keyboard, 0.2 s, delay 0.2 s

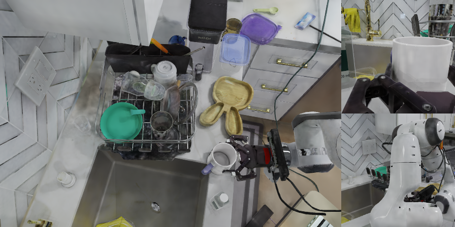R 167 763 221, -100 -5 -6, -6 0 100, 87. Camera 814, 0 89 45, 100 -1 0

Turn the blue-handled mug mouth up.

> d26 r11 w1 e1 l2
